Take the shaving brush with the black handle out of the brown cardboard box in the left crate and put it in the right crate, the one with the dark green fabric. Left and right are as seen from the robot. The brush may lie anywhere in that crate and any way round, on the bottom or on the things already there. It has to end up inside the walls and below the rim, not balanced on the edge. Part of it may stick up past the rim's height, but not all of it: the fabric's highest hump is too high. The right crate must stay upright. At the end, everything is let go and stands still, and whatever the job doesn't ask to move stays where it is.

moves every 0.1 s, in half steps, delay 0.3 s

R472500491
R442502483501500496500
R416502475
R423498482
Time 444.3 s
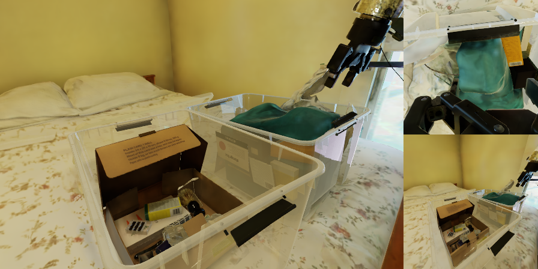C524 R590539397479596517417491445088e694464308

R416498482499502497500
R410496483499502497500
R398496480499502497500
R418494486
R415496486499502497500
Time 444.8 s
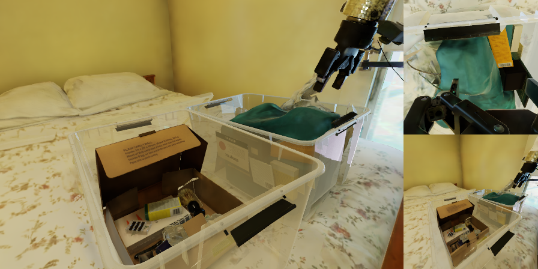C524 R579541392482597518417495445088e688461312

R411496488501502496500
R399496485503502495500
R419496491
R418496493502504497500
R414496495502504494500
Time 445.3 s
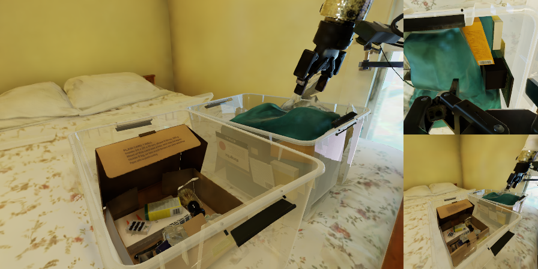C524 R565541387484597518417497444088e679458318

R405494491502504494500
R424494495
R422496491500504493500
R419496491500504493500
R409496485501504491500
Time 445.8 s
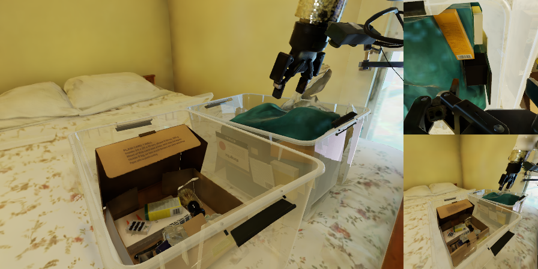C524 R550541382486597519417499444088e669455325

R430494489500504493500
R427500490498504492500
R423502492499504490500
R411504488499504490500
R429502491500504493500
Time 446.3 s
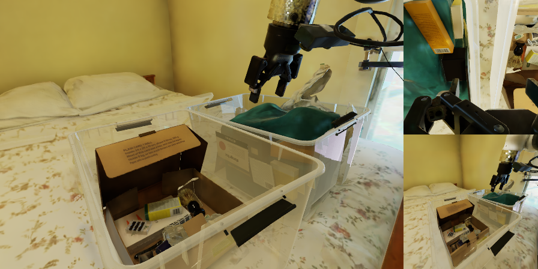C524 R536542378489597521417502444088e657455335

R425510490498504492460
R420516490499504490460
R410522483499504490460
R428516485498504492465
R427526487498504492475
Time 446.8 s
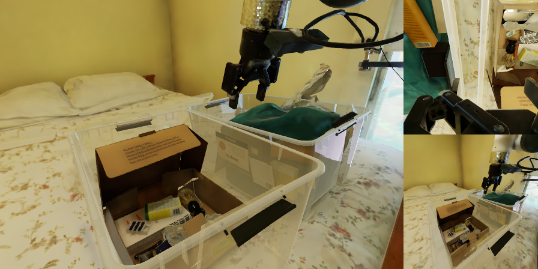C524 R523545375493597522417506444071e645458345

R426534491501504491484
R419540488502504489494
R436532491501504491500
R438542495500504493500
R440550500500504493500
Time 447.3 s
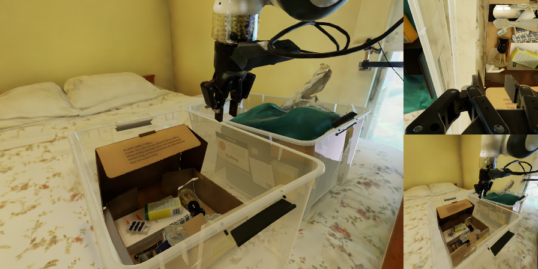C524 R512551372496597522418510444041e633464353

R437558501503504492500
R451544501502504494500
R456552501502506494500
R459560506503506495500
R458570508504504493500
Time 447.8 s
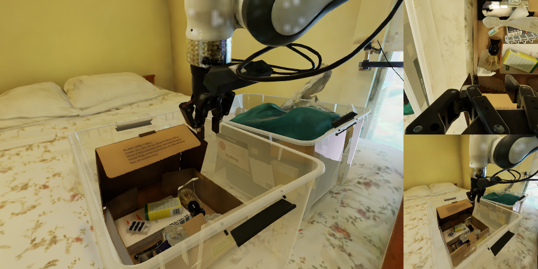C524 R502561370499598521419512443041e621472358

R467552506503504495500
R468558508503504495500
R471564512505504496500
R471574514505504496500
R476556510504504498500
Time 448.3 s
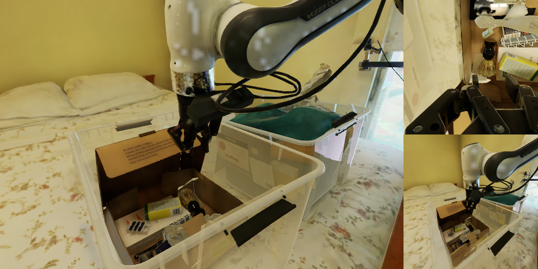C524 R496575369503598521419514444041e611482360

R476562510
R475568512
R476572515504502501500
R478560514
R479554513
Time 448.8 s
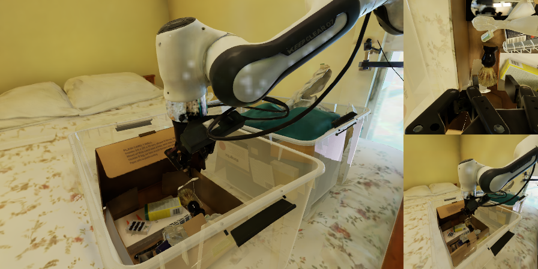C524 R495587370506598521419517444041e606488361

R479544513505502503500
R479538513505502503500
R482532512505502503500
R483526510505502503500
R483520510505502503500
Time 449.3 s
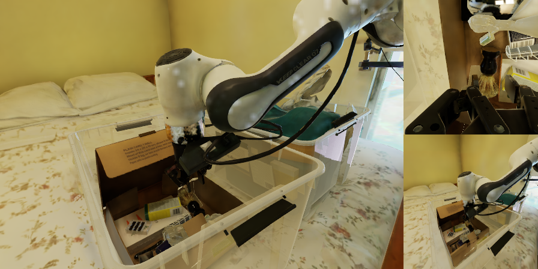C524 R494599371507597522419518444041e602493362

R483516510505502503500
R483516510505504503500
R483516510505504503500
R483516510
R484510509
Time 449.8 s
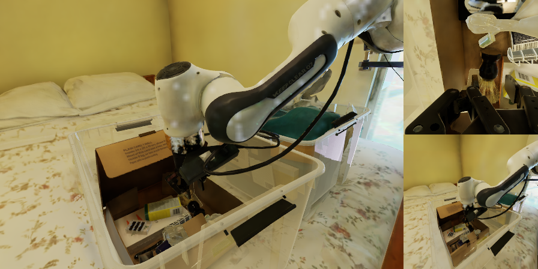C524 R494604372508597522419519444041e601496362

R484504509
R484500509
R484496509
R484496509
R486496507
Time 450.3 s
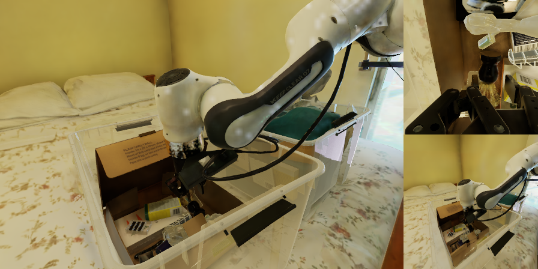C524 R494607372508597522419519445041e600498362

R488498507
R493500503
R496502502
hold
hold
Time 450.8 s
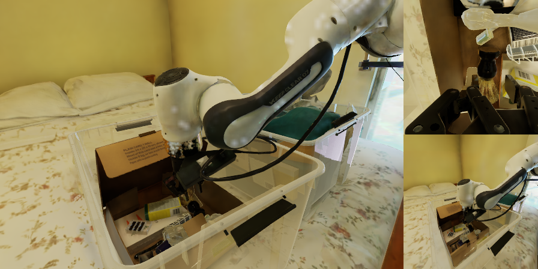C524 R492606373507597524418519446041e599498362

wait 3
R502516504
R506534509
R507548512
R508556513
R508552510
R507544507
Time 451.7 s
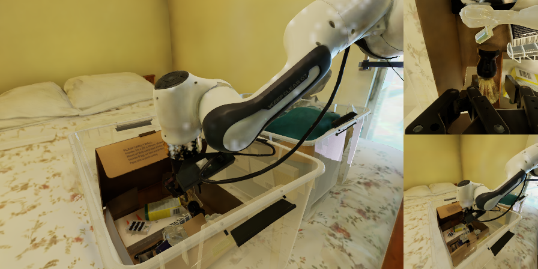C524 R492609374506597524418519446041e599500362

R507536507
R506530506
R505520503
R506522502
R506524502
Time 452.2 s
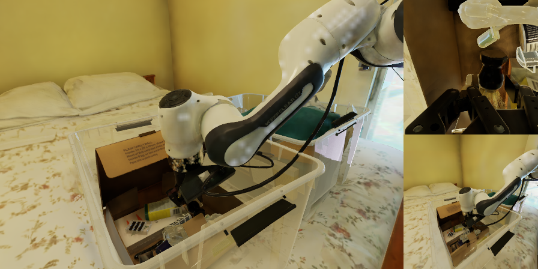C524 R493618376507597524418519446041e597503363

R508528503
R512532503
R514534505
R518536505
R518536502
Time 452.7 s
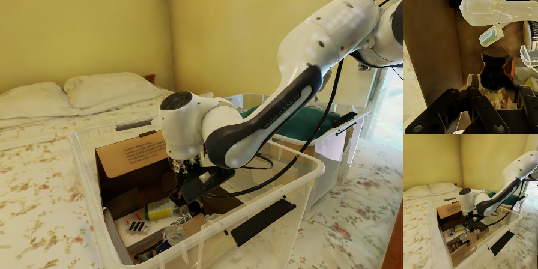C524 R493619377506597524418519446041e597504363

R514530497
R513520495
R513518495
R513518495
R513518495
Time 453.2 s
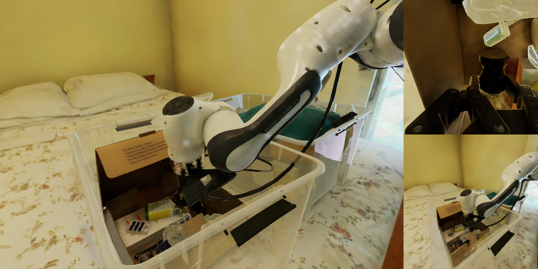C524 R494621379506597525418519446041e597505364

R513516495
R513516495
R513516495
R513516495497500498460
R513516495497500498460
R515516496497500498463
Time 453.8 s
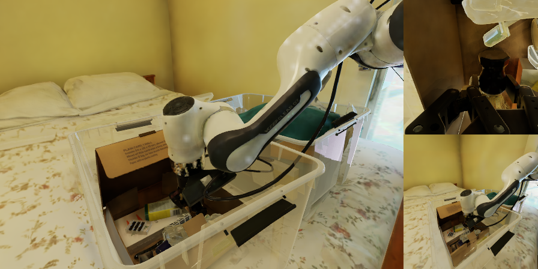C524 R493622379506597525418519446040e597505364

R517516497497500498465
R517516497497500498465
R517516497497500498465
R517516497
R517516497
R517516497
R517516497
R514498497
R509480497
R508462496
R506442494
R513412485
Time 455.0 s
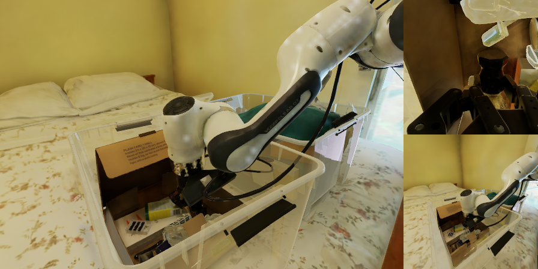C524 R493621379506597525418519446036e597504364

R518388473
R538360461497500493490
R557342451498500492490
R562378462497498491490
R570374465497498491490
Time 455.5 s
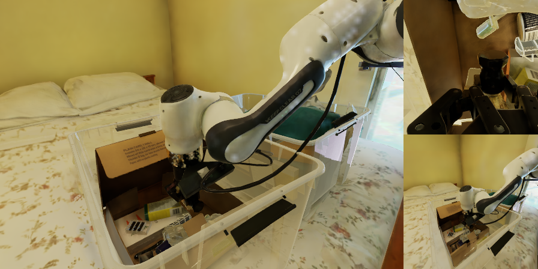C524 R490611377503597525417516446036e599499362

R574370468497498491490
R572352476496496492490
R569334484494494494490
R562372491494494494490
R560372497493492493490
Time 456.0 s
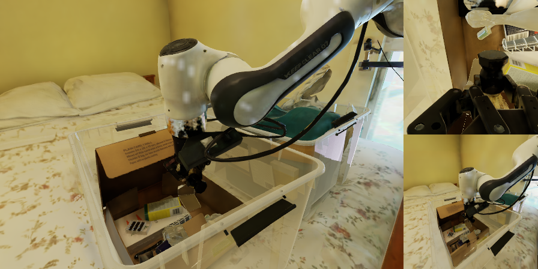C524 R494588370503597524417516447036e606487359

R559372499492492494490
R568364514491490496490
R578354531489490498490
R591378544491490496490
R598408552491490496490
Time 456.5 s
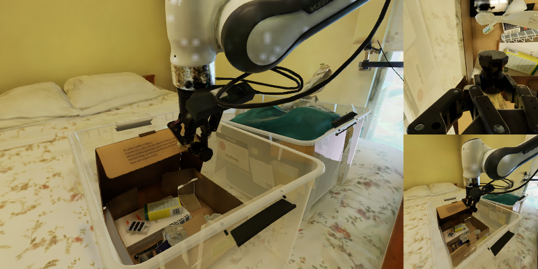C524 R498564371500598522417513446036e616476357

R602436552492490494490
R584464533493490493490
R583480534493492496490
R581488538492490497490
R586488548493490500490
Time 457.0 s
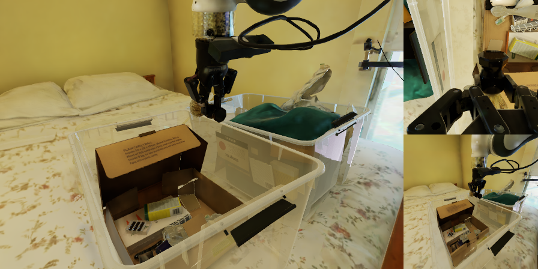C524 R508546383498598519418509443036e628467356

R572488539494492501490
R575490543494492501490
R576492544494492501490
R582496550494490501490
R570494540494492501490
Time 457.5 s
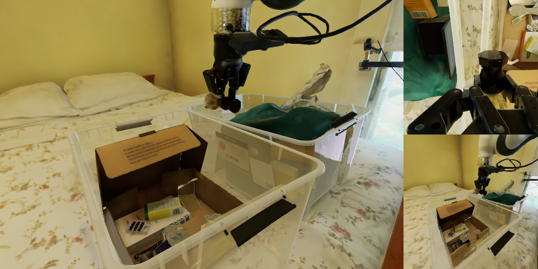C524 R519546394498599516419508442036e636463356

R571494541494492501490
R571494541496492502490
R576496549495490504490
R565496536495492504490
R568498539495492504490
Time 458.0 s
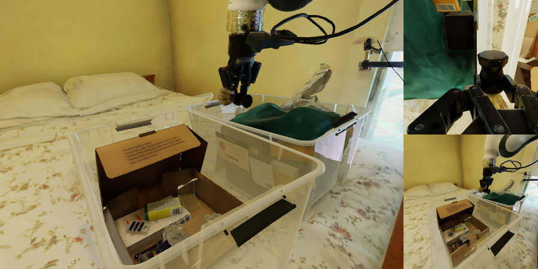C524 R528546405498599514419506441036e641461355

R569500541493492503490
R573502549493490503490
R560500536495490504490
R560508536495492504490
R559516535495492504490
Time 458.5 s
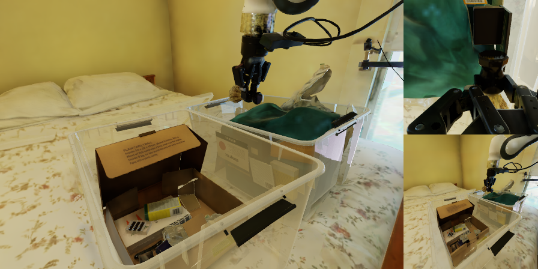C524 R538547417496599512420504440036e645459355

R562522540495490504490
R558536536495492504490
R549542528495492504490
R538544516496492502490
R524532504496492502490
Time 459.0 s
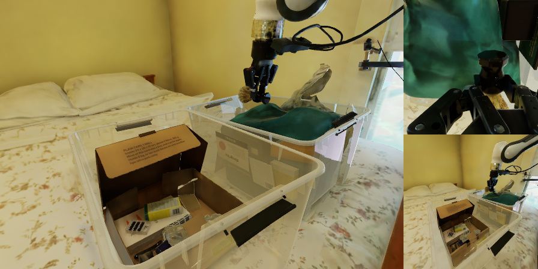C524 R548553429495599510421502439036e647459357

R513530495496494502490
R507528493498494503490
R506526492498494503490
R507524493498494503490
R507516493496494502490
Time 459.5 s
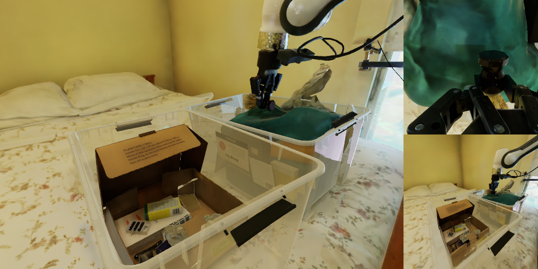C524 R551560432495599509421502438036e648459358

R507514493497494501490
R506514494499494502490
R506516494499494502490
R506518494499494502490
R506512494499494502490
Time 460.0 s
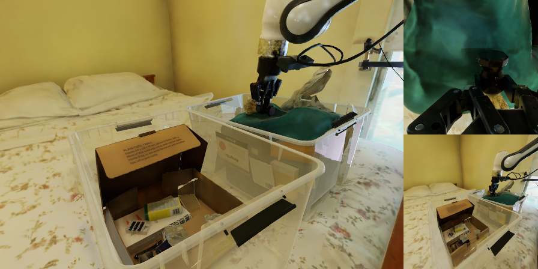C524 R552563431494599509421501439036e647459359

R509510494497494501490
R510510492498494499490
R510510492498494499490
R510510492498494499490
R510510492498494499490
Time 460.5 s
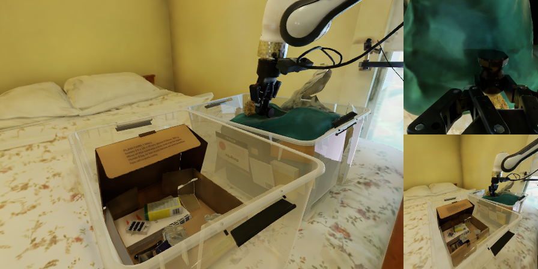C524 R551564432493599510421501438036e647460359

R510510492497494498490
R511510491
R511508491
R511508491
R509508490
R509508490
R509508490
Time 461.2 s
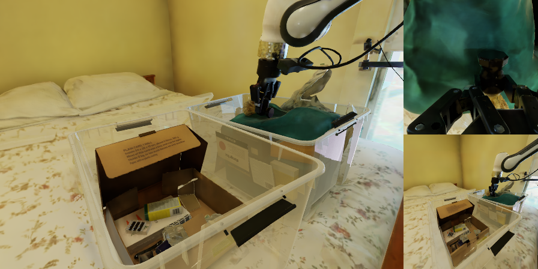C524 R551564432493599510423501436036e647460359

R509508490496502499520
R509508490496502499520
R509508490497502498520
R502500494497500501512
R493486500
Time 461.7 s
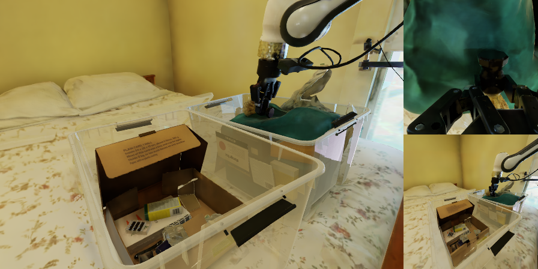C524 R552566431493599509423501436043e647460359

R489482502
R489482505
R491484506
R494488506
R498494503
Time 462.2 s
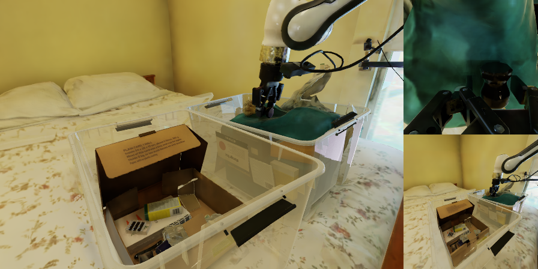C524 R553567430494600507423500436055e647459359

hold
hold
R502476497
R503450495
R511412488501500498516
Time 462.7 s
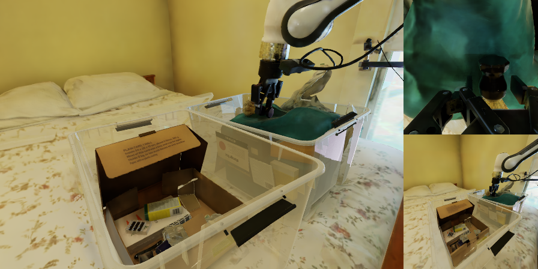C524 R552565431493599508423500436055e648459358

R520382482499500497516
R527362475499500497530
R530354470499500497521
R526398476499502497514
R520444485498502496505
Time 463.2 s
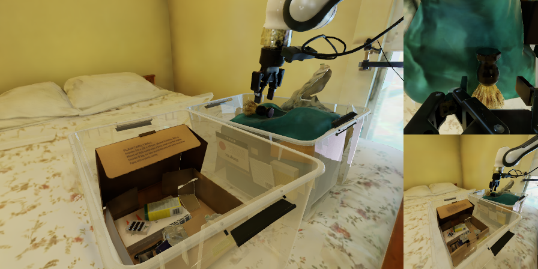C524 R552551430492599508423499436074e651458354

R513486492
R508508498496500495500
R507512500
R504510501
R503508502
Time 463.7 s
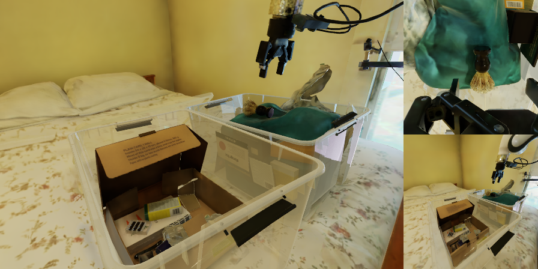C524 R555537427492599509423500436089e655456348

R501504503
hold
R499496504
R501496503
hold
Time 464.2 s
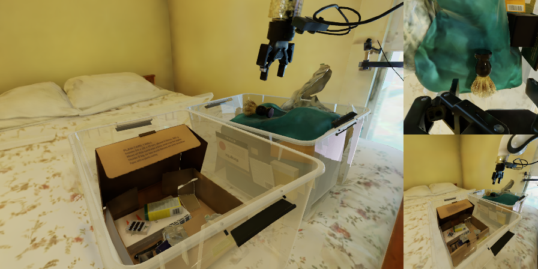C524 R556539427493599508423500436089e654456349

hold
hold
hold
hold
hold
